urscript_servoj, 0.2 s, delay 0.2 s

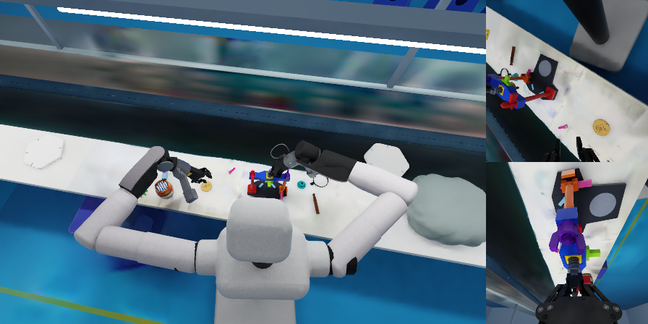R joints 102 49 -107 -106 -116 -46 -35, 407 -57 234, 10 48 -87, -98 19 -1, 10. L joints -119 79 126 -108 -3 -42 -55, 364 233 244, 12 -48 -87, -37 79 -49, 27. Camera -113 34 1297, 47 3 -88, 2 -100 -2
servoj([1.7824, 0.8599, -1.8739, -1.8506, -2.0178, -0.7963, -0.6038]) # right
rq_move(219) # right
servoj([-2.0855, 1.3807, 2.2015, -1.8872, -0.0494, -0.7310, -0.9559]) # left
rq_move(156) # left

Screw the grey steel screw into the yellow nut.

servoj([1.6321, 0.9081, -1.6882, -2.0158, -1.4166, -0.9976, 0.1813]) # right
rq_move(255) # right
rq_move(154) # left
